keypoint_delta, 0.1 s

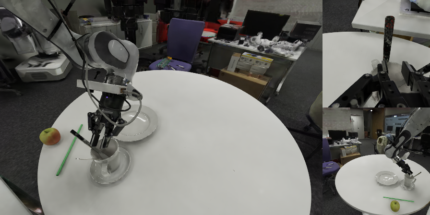R -181 358 255, -21 62 -76, -96 4 29, 30. Camera 511, 2 63 78, 100 -3 0

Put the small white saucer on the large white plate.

R478475534521506507539520504
